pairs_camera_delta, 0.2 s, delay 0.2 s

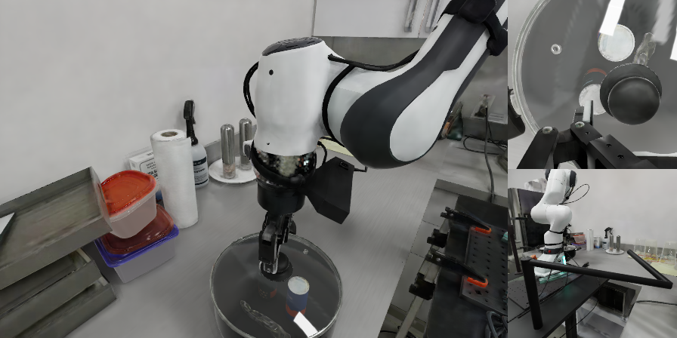R 41 151 468, -1 88 48, -36 44 -82, 72. Camera 523, 1 -88 -48

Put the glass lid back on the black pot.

position x=+1 y=-39 z=-25 rotation rx=-0.6 ry=-0.6 rz=-0.4 grip=+2
